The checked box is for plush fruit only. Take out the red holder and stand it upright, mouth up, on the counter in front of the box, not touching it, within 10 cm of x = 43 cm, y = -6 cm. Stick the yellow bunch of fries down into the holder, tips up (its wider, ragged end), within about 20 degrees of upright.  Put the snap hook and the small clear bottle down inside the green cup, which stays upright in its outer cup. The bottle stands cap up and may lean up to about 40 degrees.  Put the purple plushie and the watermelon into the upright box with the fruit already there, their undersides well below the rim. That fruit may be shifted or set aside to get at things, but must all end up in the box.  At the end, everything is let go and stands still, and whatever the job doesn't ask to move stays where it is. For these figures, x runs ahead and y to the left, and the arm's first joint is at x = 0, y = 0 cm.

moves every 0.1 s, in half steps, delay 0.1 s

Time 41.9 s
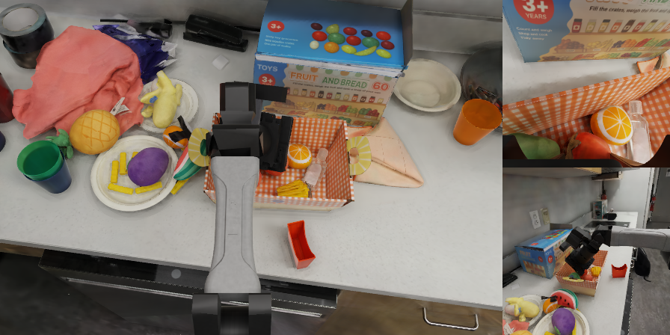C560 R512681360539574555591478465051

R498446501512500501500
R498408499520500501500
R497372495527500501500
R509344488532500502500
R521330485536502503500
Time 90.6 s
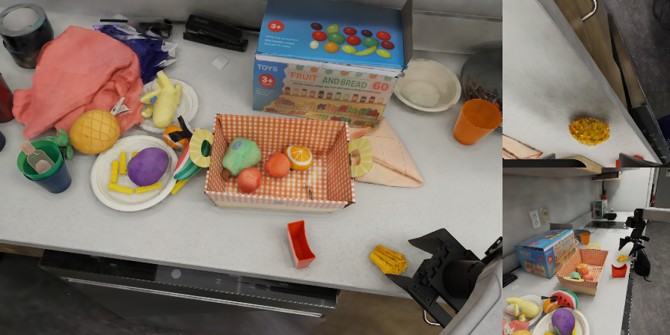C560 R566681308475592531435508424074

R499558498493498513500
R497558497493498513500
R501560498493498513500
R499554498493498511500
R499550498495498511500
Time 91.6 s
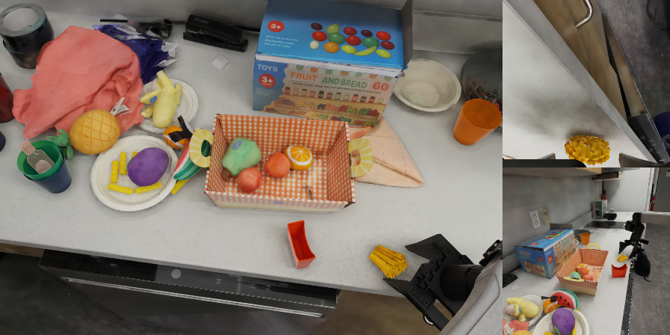C560 R567687308472592528435504424074

R496514499
R496502499
hold
hold
hold
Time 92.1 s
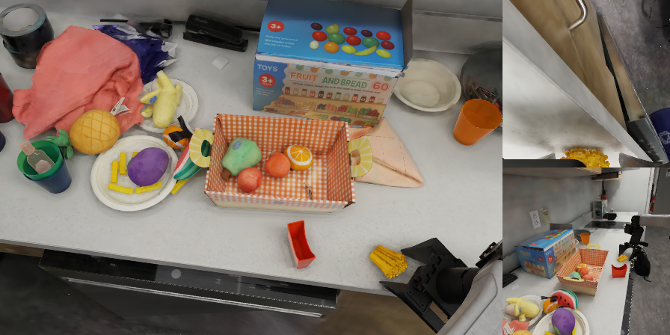C560 R566690307469591527436501424074

R502496501
R502494501
R502494501
R502494501
R502496501
R502496501
R502496501500500500460
R501496502501500498460
R501494502502500499476
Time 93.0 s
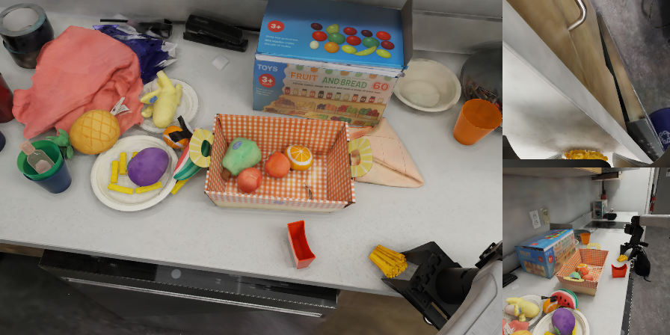C560 R566691307469591527436500424054

R501492502501500498485
R501494502501500498486
R501496502501500498486
R503490503503500497490
R501482502
R499466504506498493490
R498448508509496488490
R498430508508492477490
R494414507508488471490
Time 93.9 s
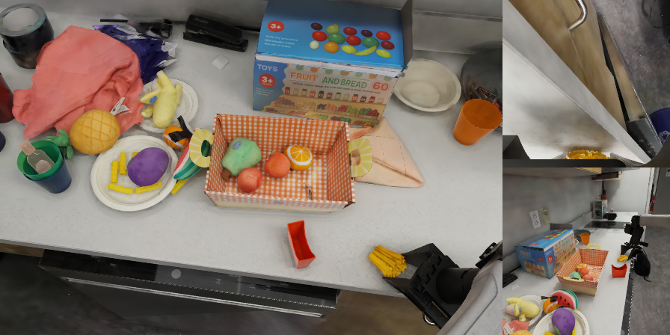C560 R566690307469591527436501424049

R495410503504482460490
R489414503500476452490
R485420500495472447490
R486422496493472447490
R492420490491474446490
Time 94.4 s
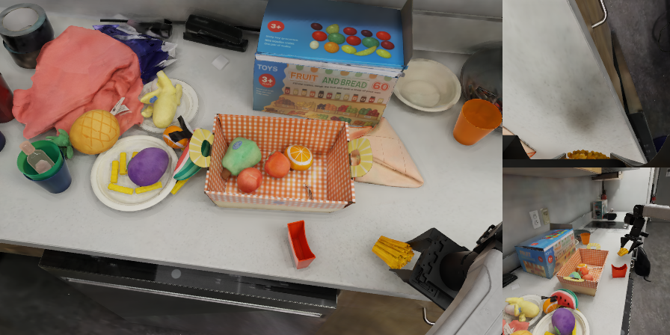C560 R565677308487596526445515418049

R497418487492474444490
R491418485490476444490
R485418486488476445490
R469428492485476446490
R460440496481476447490
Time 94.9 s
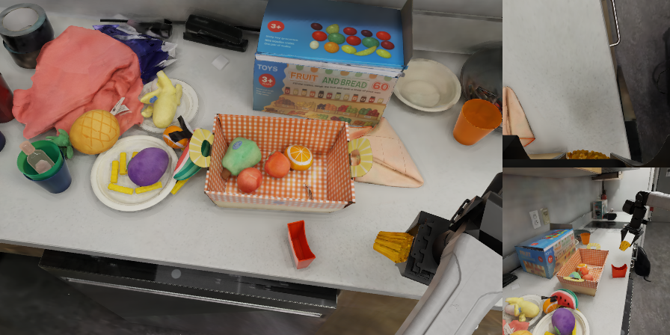C560 R562664307513597522465525410049

R447450498478476451490
R440462499475478452490
R439466494475478452490
R440464491476480450490
R445458490480482449490
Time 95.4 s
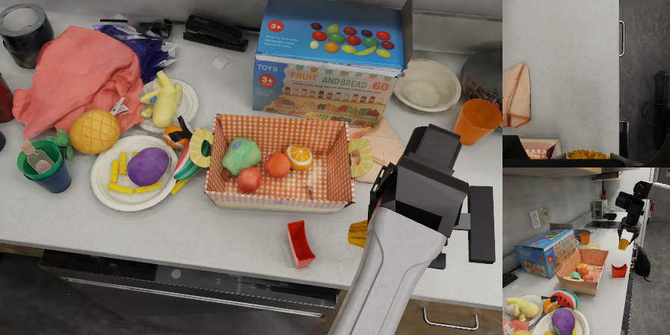C560 R549656310536592515488521403049

R444456492483482448490
R439468496487484449490
R435482502488484449490
R457488499491490463490
R457494497495492464490
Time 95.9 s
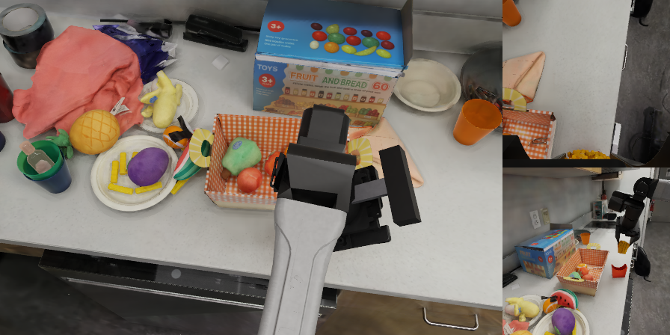C560 R533653312558580515509511401049

R455496499499494465490
R452496496498494467490
R449492499502492469490
R462488496505494472490
R471486492506496477490
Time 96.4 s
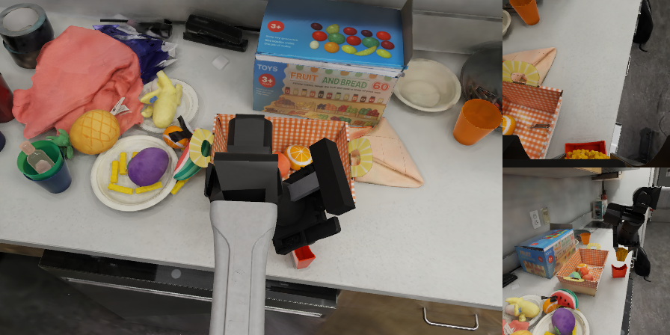C560 R522656314570569517518506402049

R477484492508496479490
R479484492506496483490
R484486492504496485490
R483486494504496486490
R483488494504496486490
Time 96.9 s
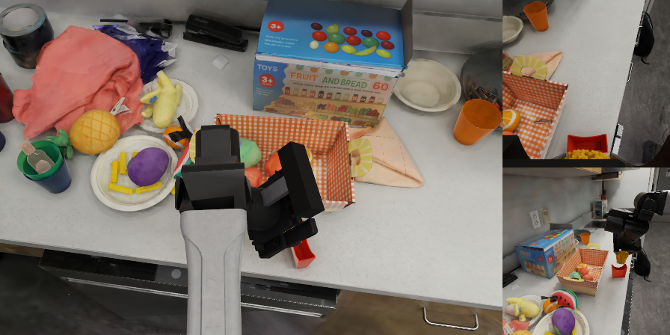C560 R517656313576562521522505403049

R481488493505496489490
R483486494505496489490
R487484493504498491490
R493484494504498493490
R496486493503498495490
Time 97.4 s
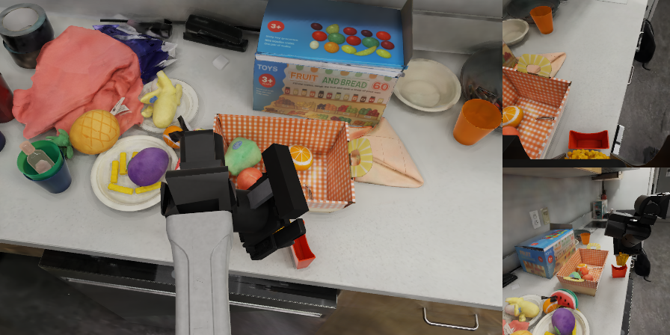C560 R515656314578559522524505403049

R496486493
R496486493
R496486493
R495488495
R497494497
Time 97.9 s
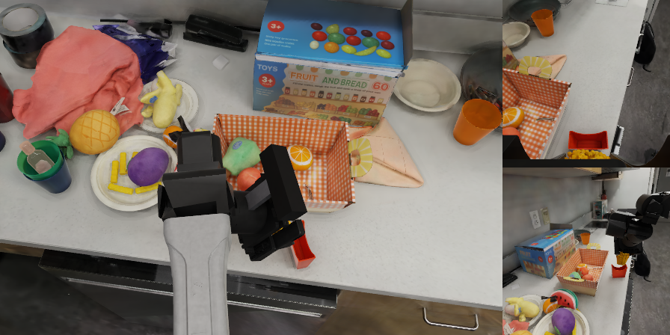C560 R515655313578558524525506403049

hold
hold
hold
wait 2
R508504502
R514508502500502500490
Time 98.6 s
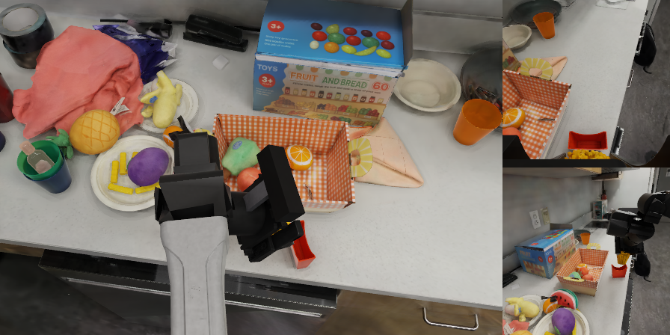C560 R514654313579557524525506403049

R528516503
R536520503
R551526503
R556530500494502500490
R548532498493500502490
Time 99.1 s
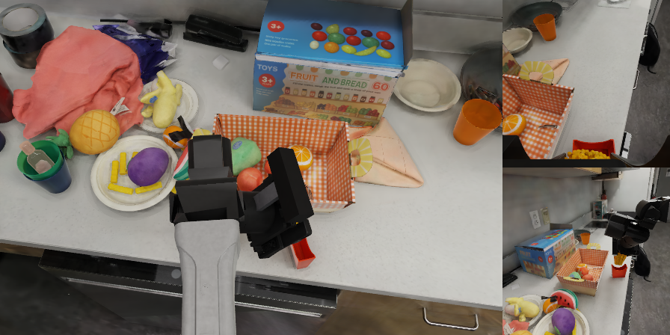C560 R519658316580555525524509403049

R538534496491498502490
R522534493491498502490
R512534493493498504490
R508532494495498505490
R507530496
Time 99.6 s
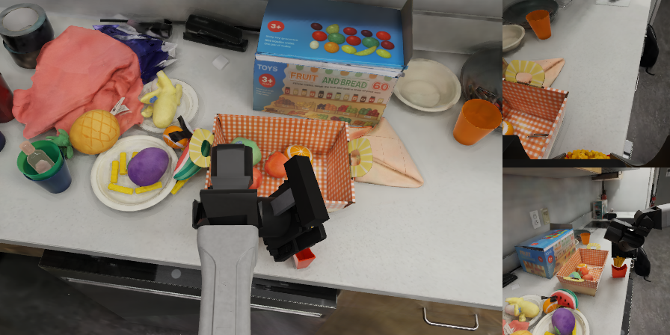C560 R524665316580555524524507403049

R507528496
R507528496
R507526496
R507524496
R509520496
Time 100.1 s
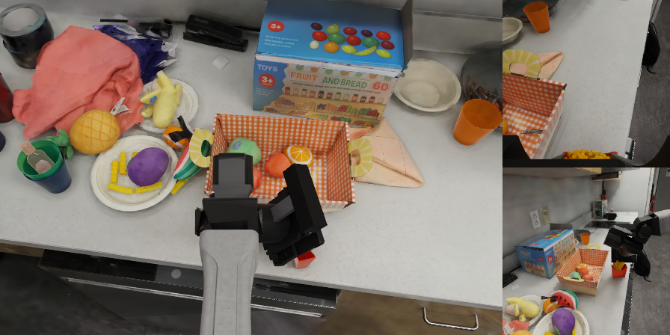C560 R524670316580555524524507403049

R509520496
R507522496
R507518496
R507516496
R507514496
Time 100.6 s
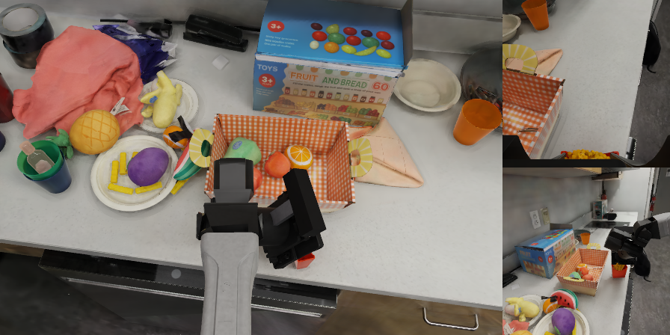C560 R524673316580555524524507403049

R507514496
R507510496
R507508498
R507508498
R507508498
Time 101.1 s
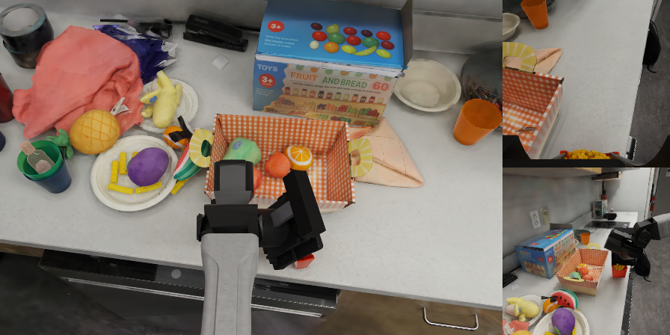C560 R524674316580555524524507403049

R507506498
R504506499
R500504500
hold
hold
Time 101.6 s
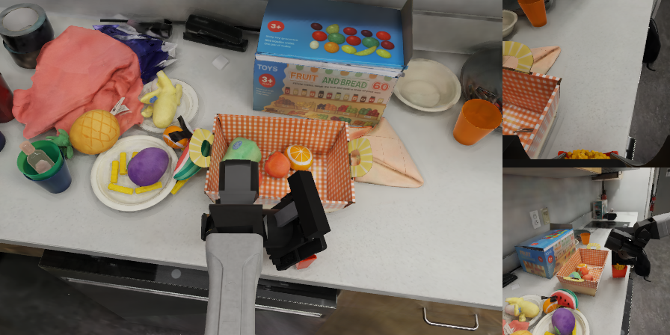C560 R525674316579557524524507403049

hold
R500500500
R500498500
R500492500502500499490
R500486500
R501486498504500499490
R500482500
R501484498
R500484500
R500484500504500499514
R500484500504500499506
R500484500
R500486500504500499495
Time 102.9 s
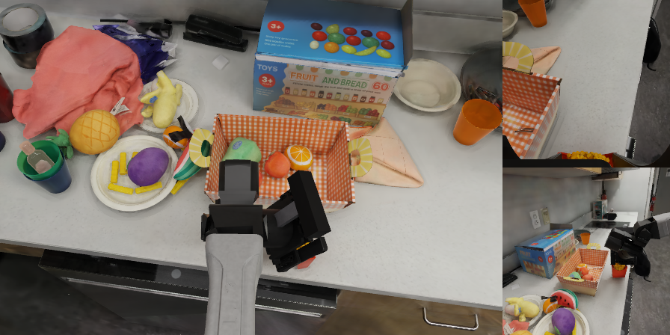C560 R525673315579557524524508403054

R500490500
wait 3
R500498500
R500500500
hold
R500498500
R500492500502500499500
R501482498506500500500
R501470496509500498500
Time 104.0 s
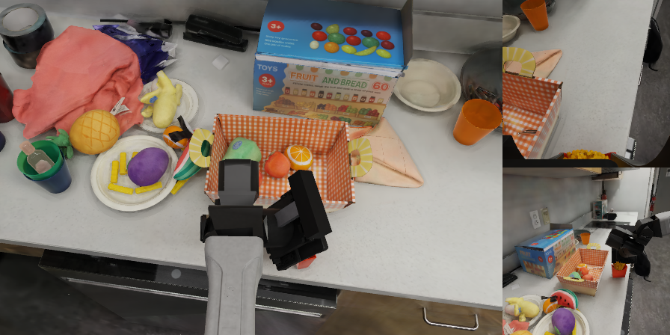C560 R525672316579556525524509403054

R500450494513500499500
R500438492516500500500
R501424488521500499515
R500412484525500498515
R498414483523498500506
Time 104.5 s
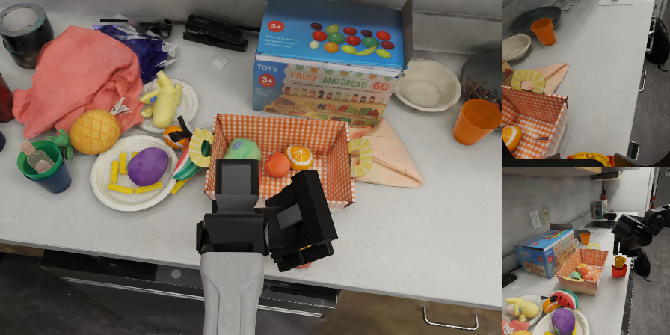C560 R525660314579553532524521405067

R500420485518496501500
R498444501503488505500
R496460515490478506500
R494470531481468509500
R493484542472462511500
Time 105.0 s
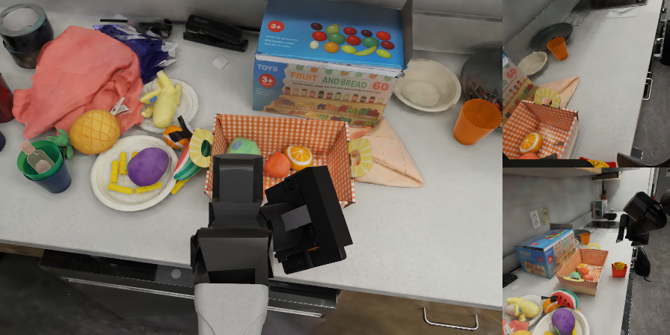C560 R525645312576550540530528409069

R491500549466456510500
R489514551462452511500
R488518546463448509500
R490512547468446510500
R490512545471446509500
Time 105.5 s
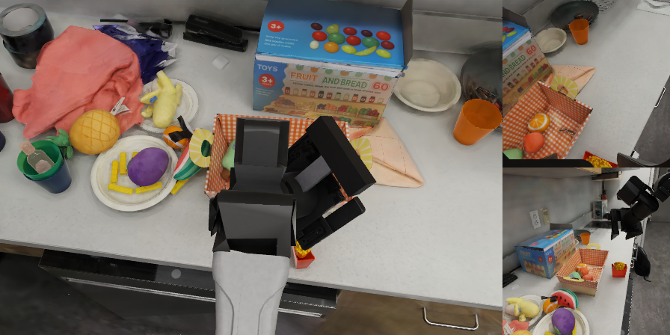C560 R525641319563562548551514415069

R492514546471444507500
R492522546471444507500
R495528544471442507500
R495532542474442506500
R497534543478442507500
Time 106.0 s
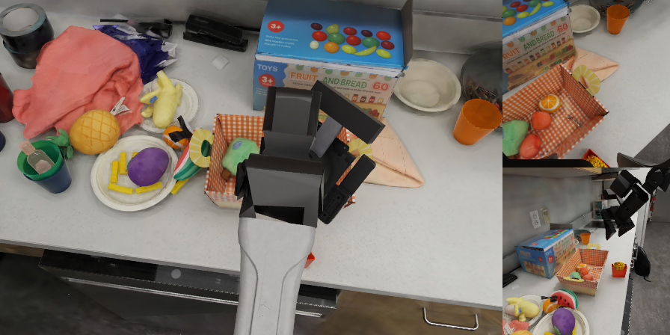C560 R526640325545571554575504433069

R496534538480444505500
R497532536484448506500
R498530531486456505500
R499530529490458506500
R499532527491460504500
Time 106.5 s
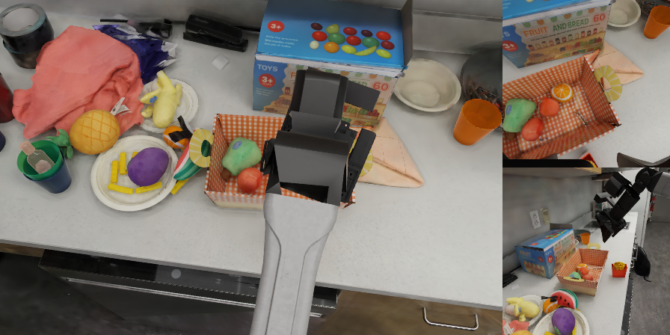C560 R526642330527577558591500458069

R500532525491464504500
R498532522493470504500
R501532521493474504500
R500528515495482505500
R500526515495488505500
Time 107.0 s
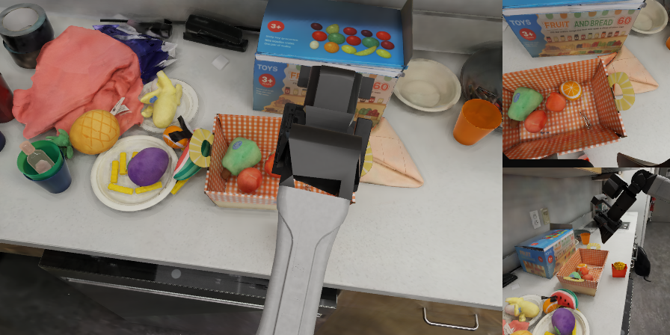C560 R526644332516579560597499475069

R501526511495494505500
R501526513495496505500
R501528511495498505500
R503528511495498505500
R502524507495500505500
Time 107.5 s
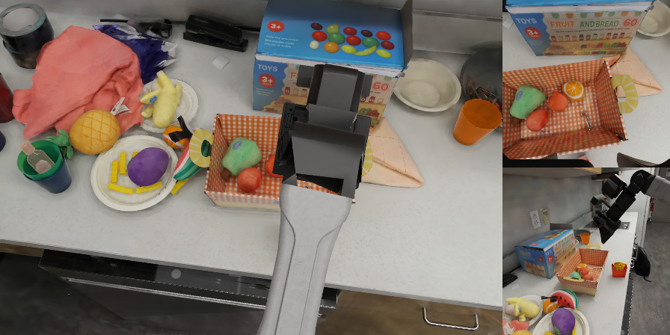C560 R526644333514579560598499479069

R503516505
hold
R498494499
R498494499
R500496500
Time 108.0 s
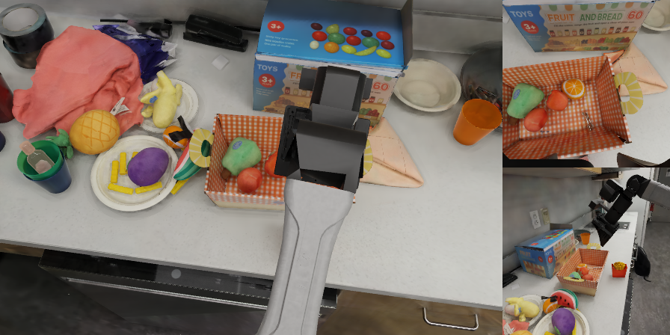C560 R527647334512581558598500479069

R500496500
hold
R500506500
R500508500
R500508500
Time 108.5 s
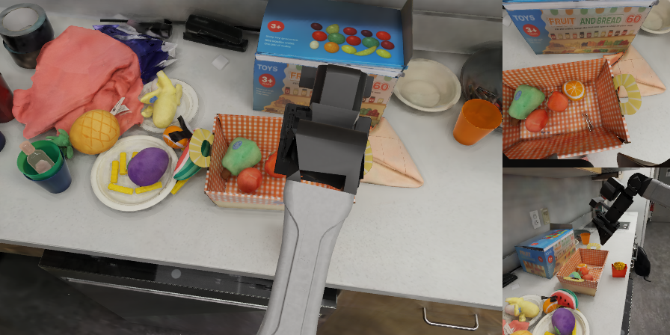C560 R527646334512580559598500479069

R500508500
R500514506498496499500
R503520513499492498500
R507538529499484496500
R512552540498474493500
R513570545494470492500
R514580547491468494500
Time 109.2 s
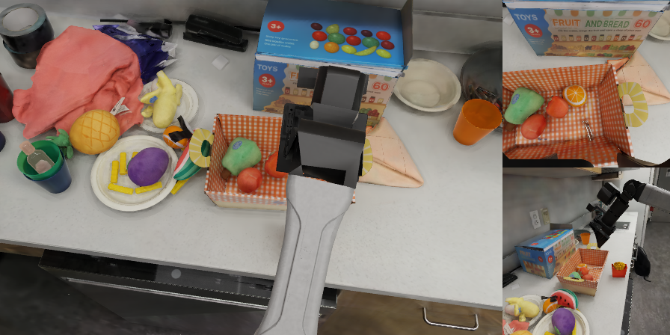C560 R528652339510580560599499485069

R511552536498476493500
R508544525497482495460
R505544520497486497460
R505542514494488498476
R505566512489492501500
